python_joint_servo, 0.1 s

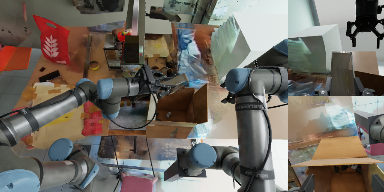R joints -90 -55 -104 -107 105 101, 239 -419 402, 5 24 -97, -98 19 0, 87. L joints -125 -76 -126 3 58 20, 256 -168 455, 33 -91 -26, -94 -30 -15, 37. Camera -180 -42 1030, 53 -1 -85, 3 -100 3
right.servo_j([-1.577, -0.960, -1.823, -1.863, 1.833, 1.755])
right.gripper.move(0.087)
left.servo_j([-2.188, -1.334, -2.197, 0.050, 1.016, 0.342])
left.gripper.move(0.037)

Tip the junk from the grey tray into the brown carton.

left.servo_j([-2.141, -1.299, -2.195, 0.162, 1.018, -0.057])
left.gripper.move(0.027)
